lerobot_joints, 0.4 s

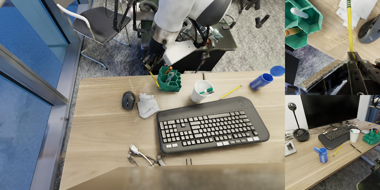R joints 24 35 -45 -113 21 144 107, 592 -233 180, 4 -20 -98, 67 -72 17, 6. Camera 958 -261 651, -44 0 -90, -2 100 1
{"j1.pos": 23.8, "j2.pos": 35.3, "j3.pos": -44.6, "j4.pos": -113.4, "j5.pos": 21.2, "j6.pos": 143.5, "j7.pos": 107.1, "grip.pos": 6}

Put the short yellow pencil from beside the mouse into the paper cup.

{"j1.pos": 45.4, "j2.pos": 38.3, "j3.pos": -53.7, "j4.pos": -106.3, "j5.pos": -0.9, "j6.pos": 124.1, "j7.pos": 119.0, "grip.pos": 0}
